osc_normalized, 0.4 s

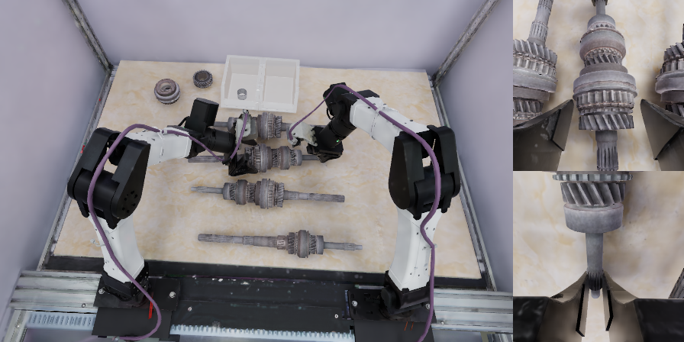R 398 -158 28, -3 36 -93, 99 12 1, 17. L 374 42 62, 10 -89 -44, -100 -10 -1, 88. Camera -81 16 840, 46 2 -89, 4 -100 0

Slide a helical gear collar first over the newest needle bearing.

[0.000, 0.000, 0.000, 0.000, 0.000, 0.000, 1.00, -0.016, -0.016, 0.001, -0.001, 0.005, -0.018, -0.99]
